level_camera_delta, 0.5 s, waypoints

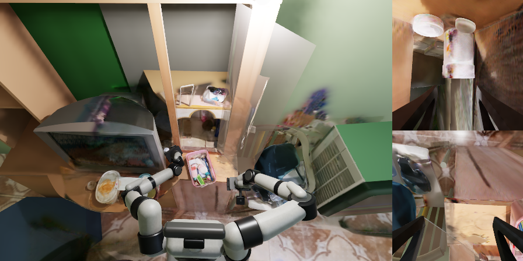R 215 1206 423, 0 99 15, -100 -1 3, 79. L -198 1245 679, -55 56 61, -75 0 -67, 46. Camera 1325, -1 83 56, 100 1 0

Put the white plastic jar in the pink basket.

R500500500500500500501 L495520506500500499487
